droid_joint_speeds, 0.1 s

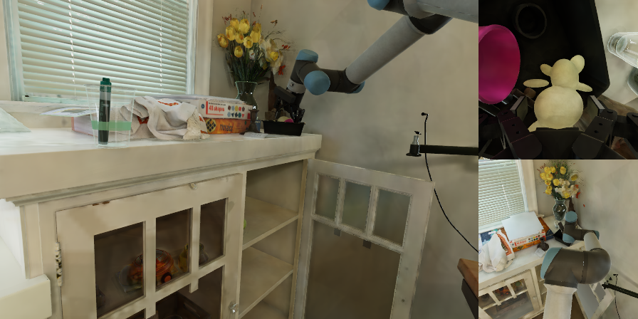R joints -232 -27 51 -146 -89 -121, 699 -660 437, 34 -40 -85, 85 -25 46, 75. Camera 389 492 466, 40 -90 -17, -91 -42 6

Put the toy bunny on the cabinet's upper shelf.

[0.00, 0.00, -0.01, 0.01, 0.00, -0.01, 0.59]
